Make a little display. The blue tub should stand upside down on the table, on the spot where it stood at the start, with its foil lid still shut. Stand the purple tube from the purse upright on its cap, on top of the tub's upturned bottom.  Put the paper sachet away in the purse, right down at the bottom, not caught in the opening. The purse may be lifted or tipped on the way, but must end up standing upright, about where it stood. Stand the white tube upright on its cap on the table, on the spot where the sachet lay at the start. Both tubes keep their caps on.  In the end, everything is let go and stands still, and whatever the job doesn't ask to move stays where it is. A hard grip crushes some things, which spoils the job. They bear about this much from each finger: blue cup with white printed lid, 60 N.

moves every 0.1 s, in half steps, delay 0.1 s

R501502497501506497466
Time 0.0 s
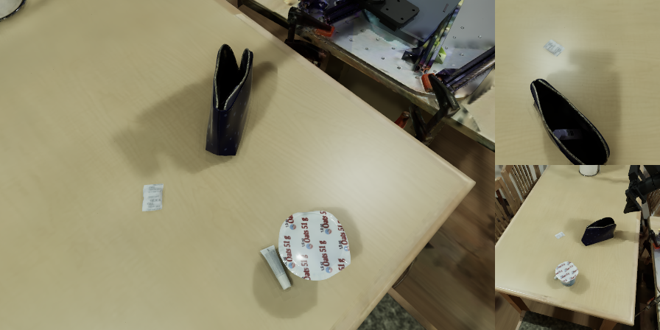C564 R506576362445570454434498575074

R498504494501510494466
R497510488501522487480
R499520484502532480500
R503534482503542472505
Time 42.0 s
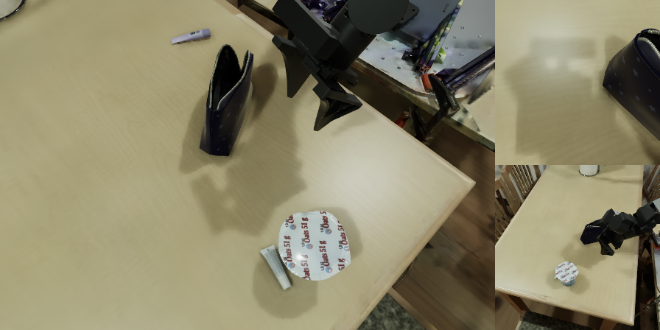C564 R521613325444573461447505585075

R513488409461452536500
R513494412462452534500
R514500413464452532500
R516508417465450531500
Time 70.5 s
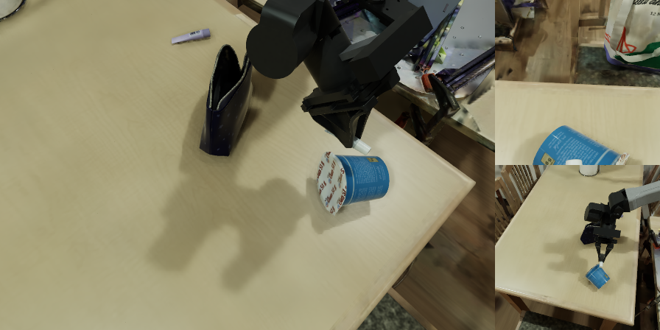C564 R539605312559562449433502426015

R526508545492476503500
R524514542489476502500
R530528547489474502500
R522518538490480504500
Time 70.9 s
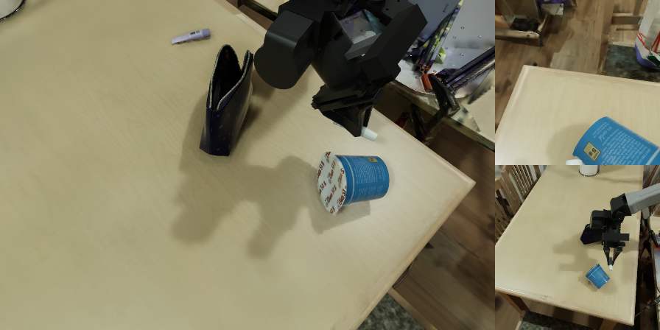C564 R544612320567561457443504418015

R520522535490480504500
R517524530489480505500
R520534535488478503500
R515528528490482504500
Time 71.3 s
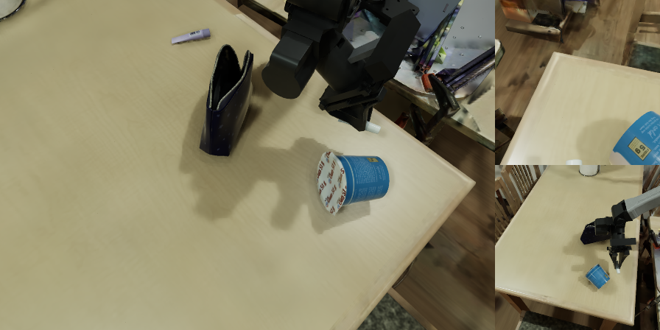C564 R549619327571560464452505412015

R509528518490486504500
R504528510490488504500
R504532510492490503500
R502532506494492502500
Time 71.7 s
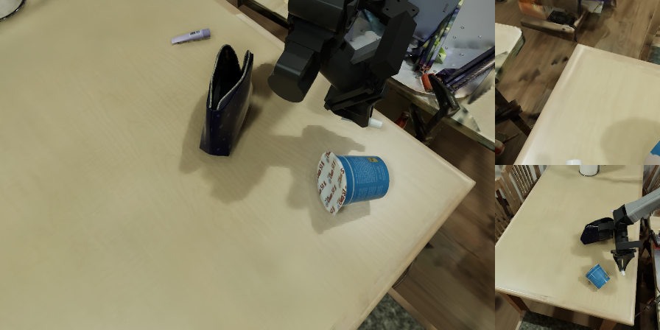C564 R551624331574560468458504409015

R498526501494494502500
R495520496493496504500
R493518493493498504500
R493520493493500504500
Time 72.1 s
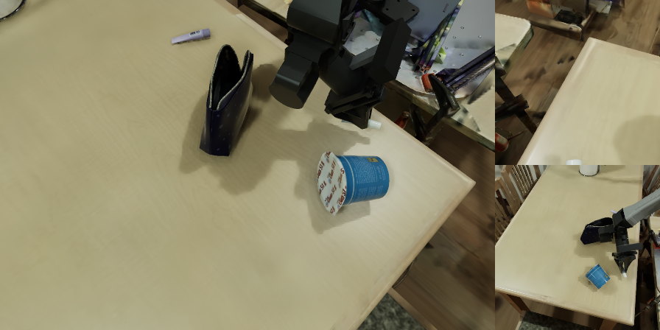C564 R552627332575559470461504408015

R492522491495500503500
R492522491
R492518491
R492512491495500503500
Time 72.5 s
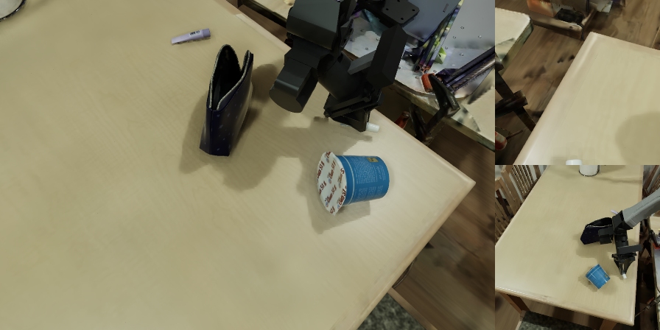C564 R552631332575559470461503408015

R492506491495500503500
R492504491
R493502493
R493502493
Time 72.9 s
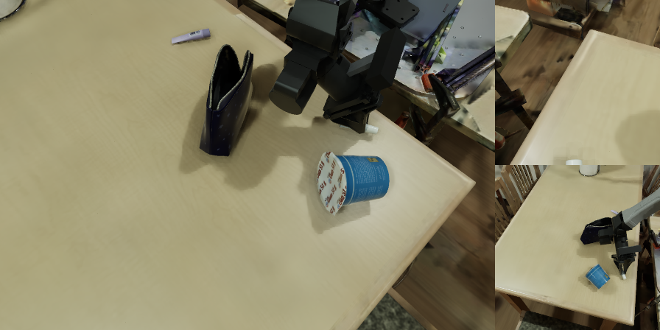C564 R552631332575559470461503408015

R494502494
R495502496
R496502498
hold
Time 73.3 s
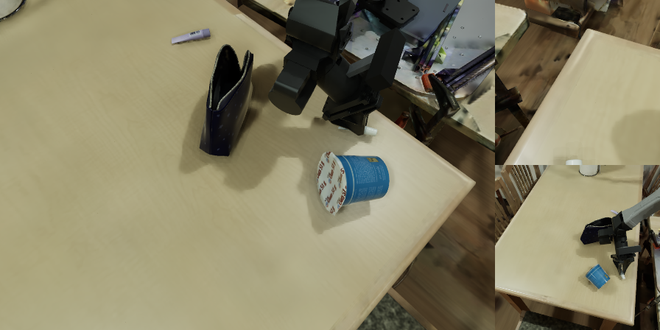C564 R552631331574559469461501408015

hold
hold
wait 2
R500500500500500500540
R500500500500500500540
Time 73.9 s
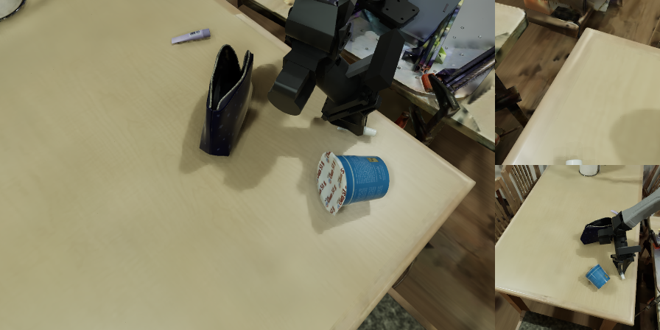C564 R551631331574559469461501408026

R500500500500500500540
R500500500500500500528
R500500500500500500513
hold
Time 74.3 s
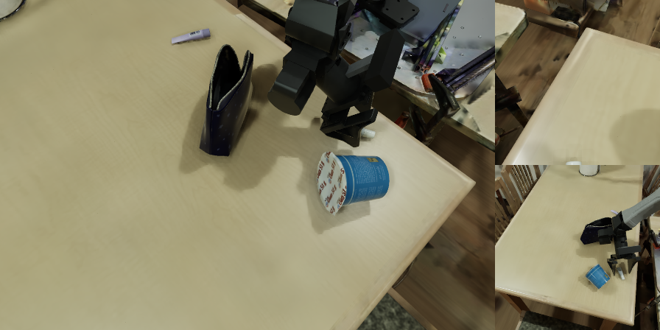C564 R551631331574559469461501408073

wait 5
R497484502
R495468503
R491442501502496506500
R487416494500492512500
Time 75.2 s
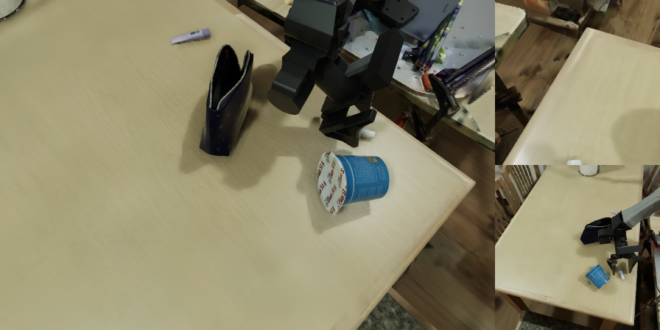C564 R551631332575559469461502408075

R489408483498484527500
R496412479498478537500
R505428482502474544500
R508442483506472546500
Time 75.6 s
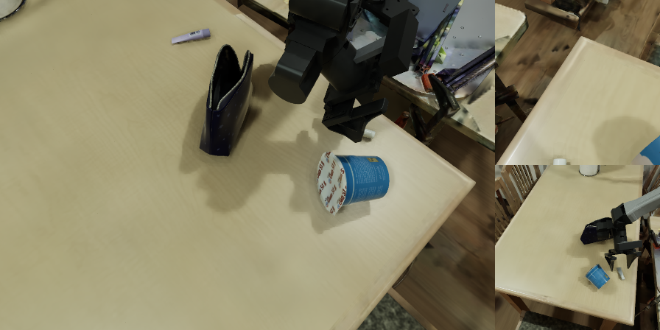C564 R549620328570566473467496406075

R501452483507474548500
R493454481505476549500
R492456479504478552500
R492460477504478552500
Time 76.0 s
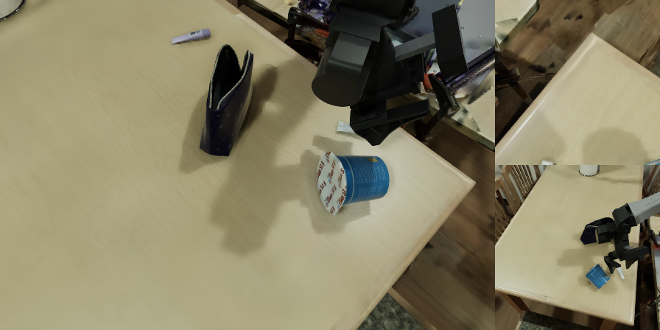C564 R551614322556581484485492402075

R492468477505478553500
R490472473505480553500
R487482473505482553500
R487488473507482552500
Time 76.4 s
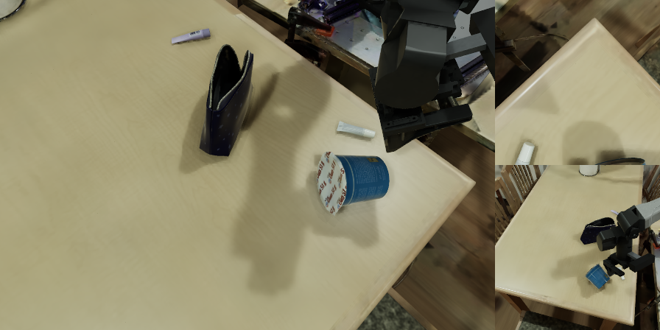C564 R552609316536593490501488401075

R485490472505484549500
R483486473505486544500
R482484476501490539500
R483486485501494528500
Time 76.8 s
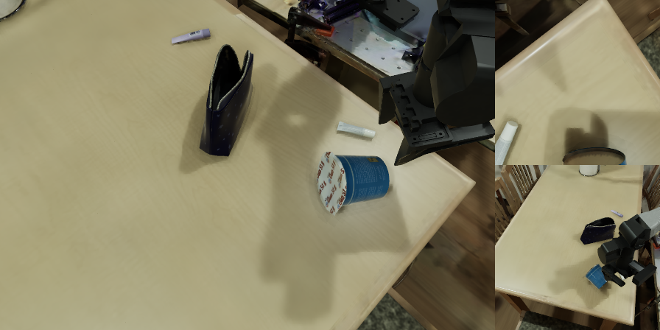C564 R552609311518598493512491401075

R485486488501494523500
R487486487500496519500
R491486482500494519500
R495486482499494517500
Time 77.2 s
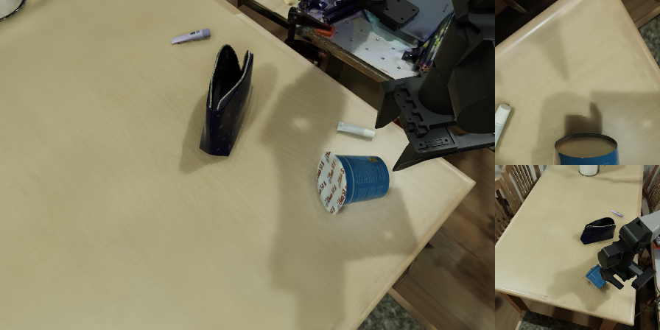C564 R550608309510599493515492401075

R498486482501492516500
R497488488500494514500
R497488492500496512500
R496490498501498509500
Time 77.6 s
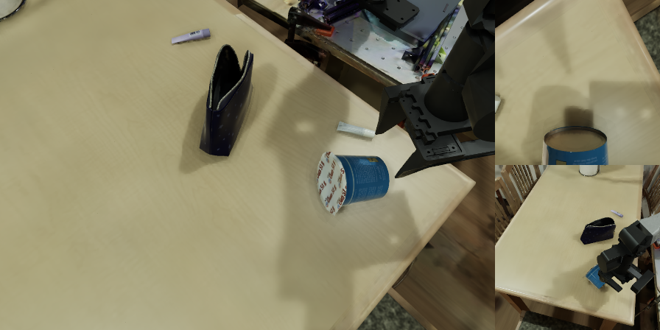C564 R550608306505600493518492402075

R499490498502498506500
R501490497
R502490499
R502492499
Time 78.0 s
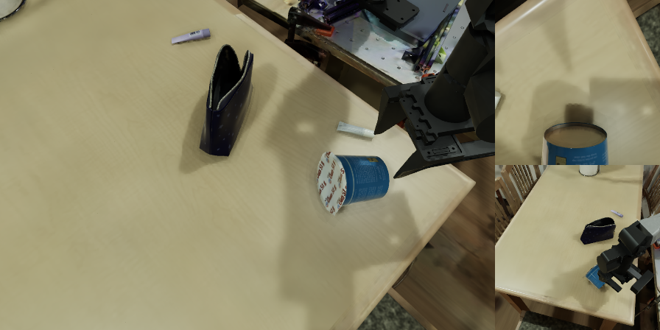C564 R550607306503600493518492402075

R501496502
hold
hold
hold
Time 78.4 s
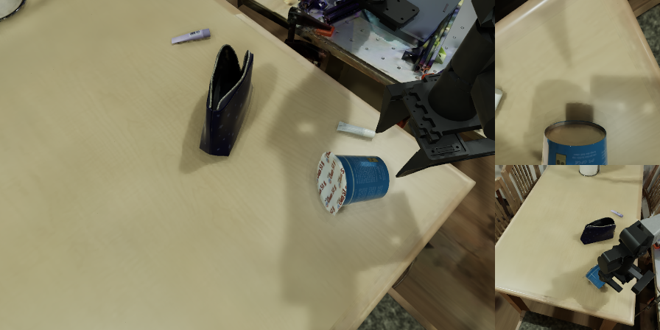C564 R550606306502600494519493402075

hold
hold
R502508499500500504500
R503516498501502509500
R507534496503504519500
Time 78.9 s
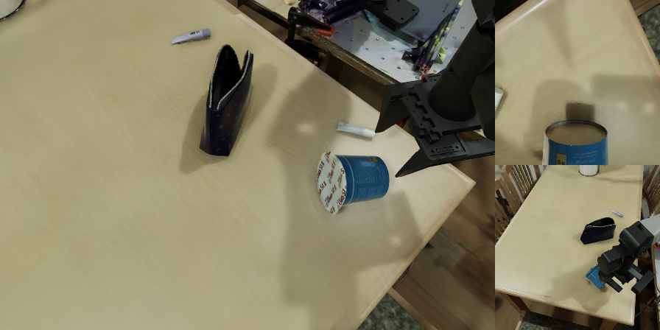C564 R550607306500600494519494402075

R508554495505506527500
R502566496507506526500
R493564497505508523500
R486550497502508518500
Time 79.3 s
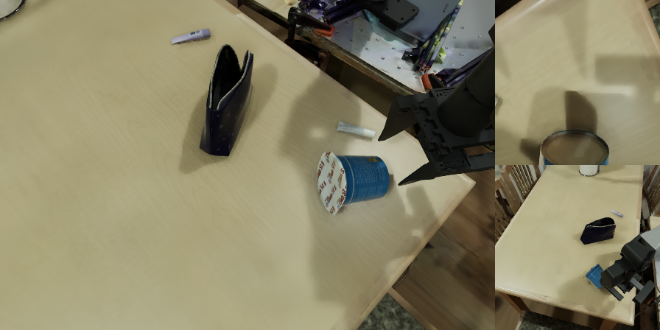C564 R553615305489599499522501402075

R483534496498508515500
R485526495496508509500
R486526497496506505500
R488528500497506502500
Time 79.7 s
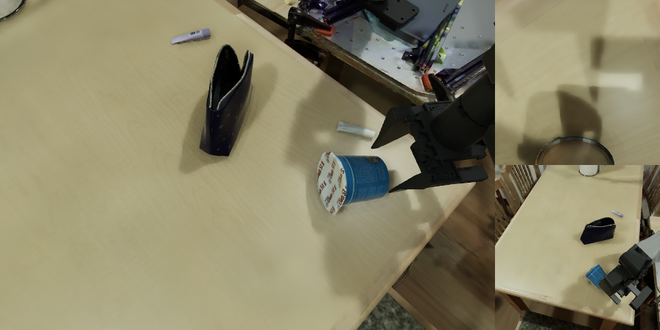C564 R551618305483599499520502402075

R489530502
R491530501
R490528499
R491522501
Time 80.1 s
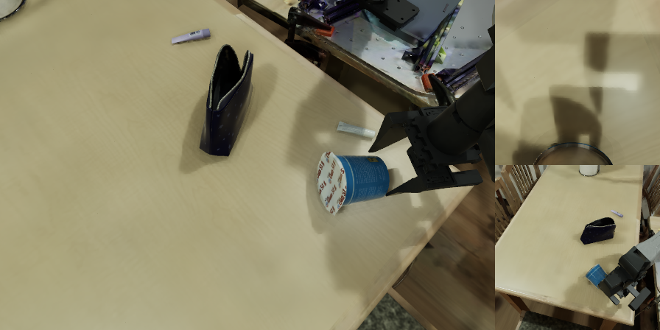C564 R551621304483599498520502402075

R490516504
R492514505
R490512506
R490512506
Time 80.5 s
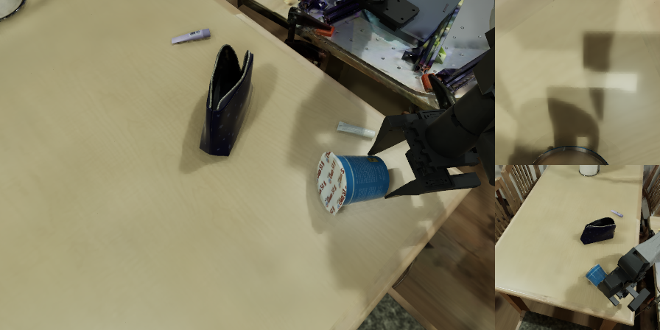C564 R551622304483599498520501402075

R492508505
R496504500
hold
hold
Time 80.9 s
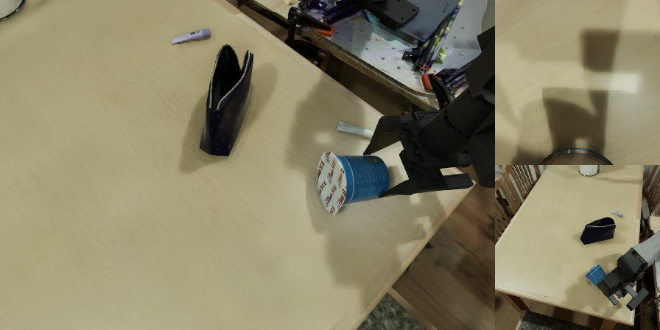C564 R550623305483598498518501402075

hold
hold
hold
R501498502503500501485
R501498502503500501485
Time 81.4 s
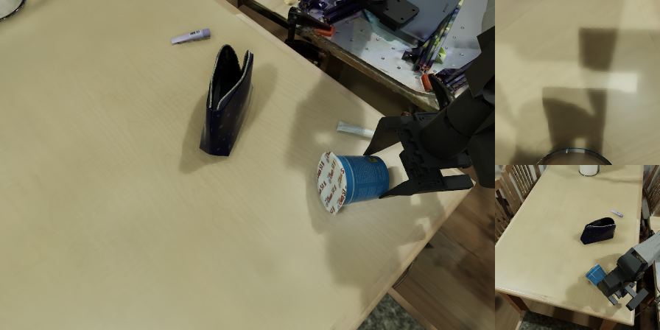C564 R550623305483598498518501402069

R501498502503500501491
R501498502500500500493
R501498502500500500493
R501498502500500500493
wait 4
R500482500501500497490
R501464502502500496490
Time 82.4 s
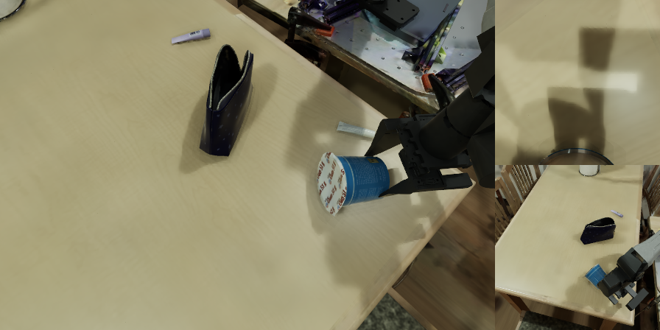C564 R550623305483598498518502402067

R499434498499504487504
R496414490493510478500
R492416488488520470500
R487426491483530466500
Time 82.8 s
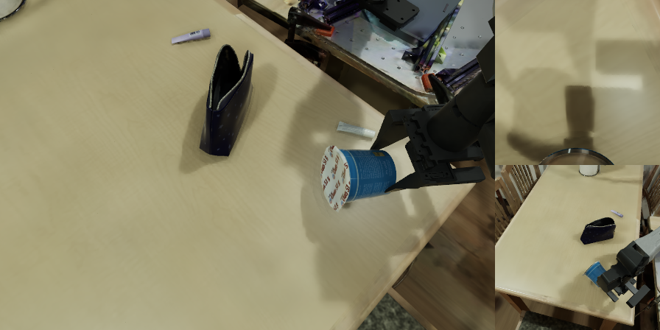C564 R549613303489599497514498401067

R491440496482534464490
R495446496481534462490
R497438488474534462504
R498428478468534464500
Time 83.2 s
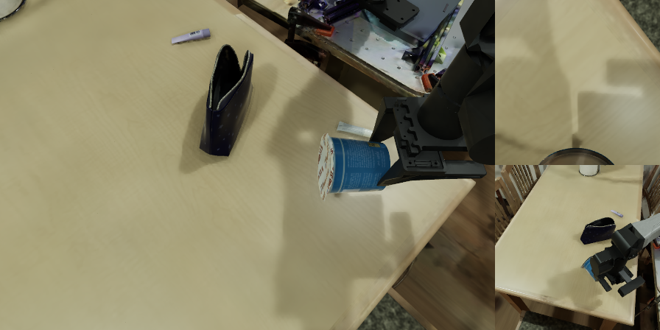C564 R545608303501600492497492400067

R496422474463536464500
R494414468457536466500
R493412462454536468500
R490416459454536468500
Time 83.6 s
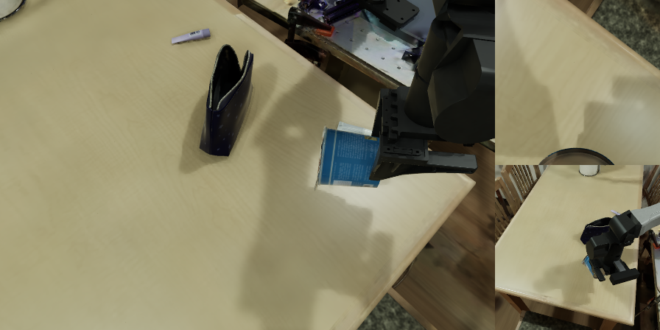C564 R543602302515597478473483405067

R490430459456536469500
R490444461458536467500
R489452460458536467500
R488450458456536469500
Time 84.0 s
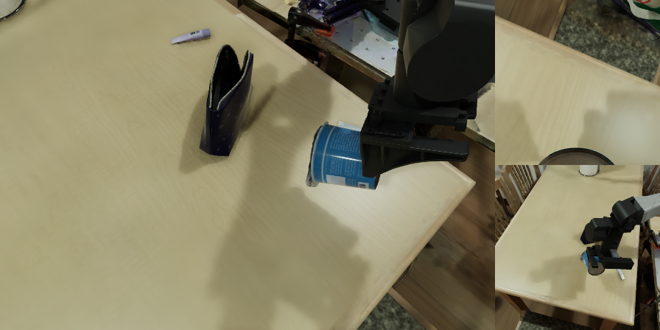C564 R540598300522590462452476416067

R486446452453536471500
R485444450450536470500
R484444449447536472500
R480444446448536474500
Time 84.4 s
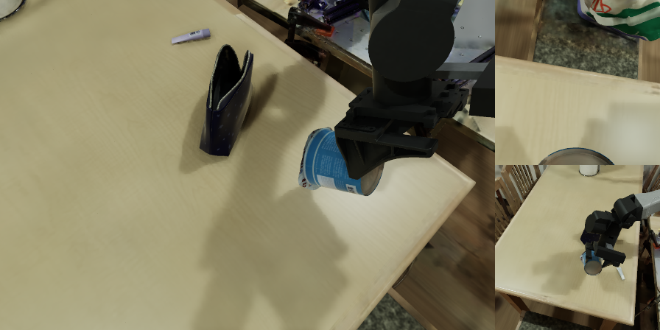C564 R537598297524581446432474431067

R477444446445536476490
R476442444444536479504
R477444446442536480500
R474440443441536481500
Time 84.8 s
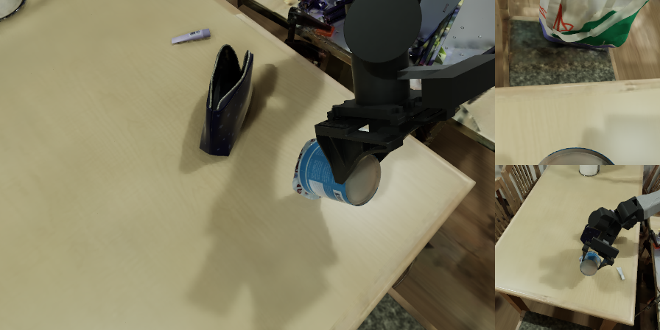C564 R535600295520571432418474449067

R472438442440536484500
R469436444438536485500
R466436446438538488500
R462436448437540490490
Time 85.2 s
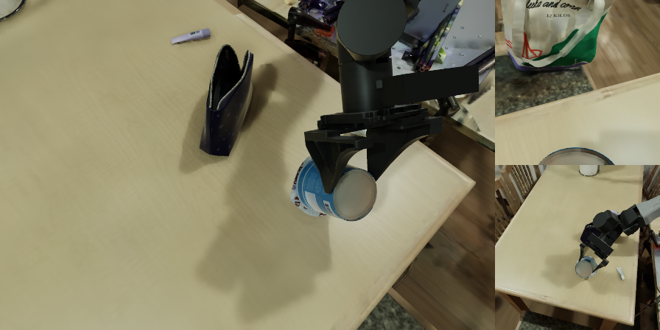C564 R533604290511555417406478473067

R461436449436540493490
R460438447436540493504
R462448448437540490500
R463466450440540488500
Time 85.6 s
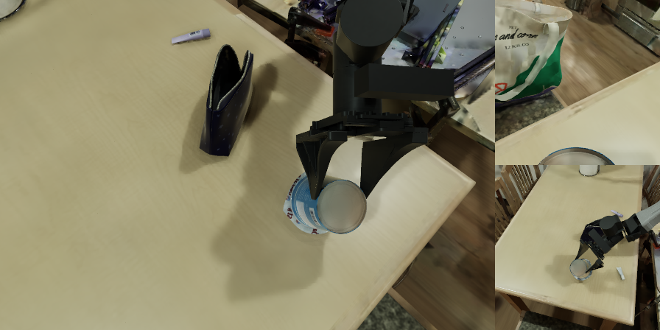C564 R527603286495535407402480498067

R468490457444538483500
R473500461446538482500
R477498465447536484500
R477490467448534488500
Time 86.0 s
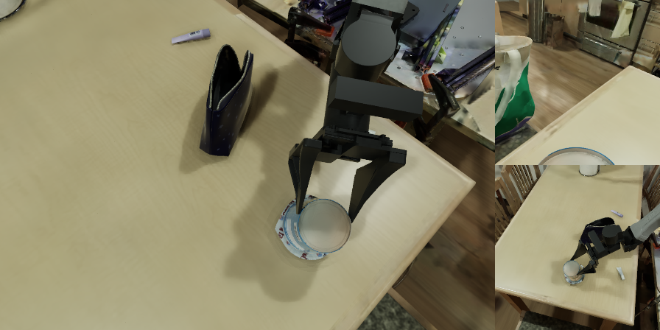C564 R524611281479521404402491519067

R482470476456524495500
R485466484464516499500
R489474490472510501500
R493486493478506502500
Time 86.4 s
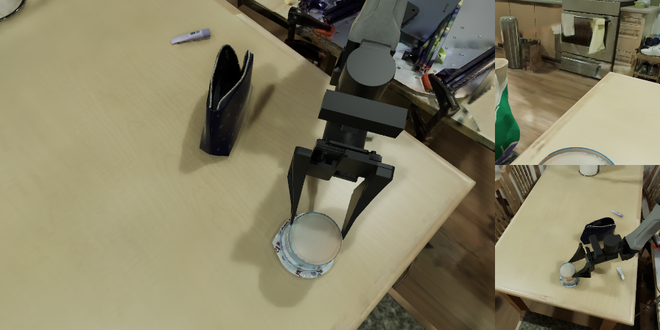C564 R522613279470511405405497530067

R497494495482504502500
R500494496485502502500
R501490494486500504500
R504496495488500503500
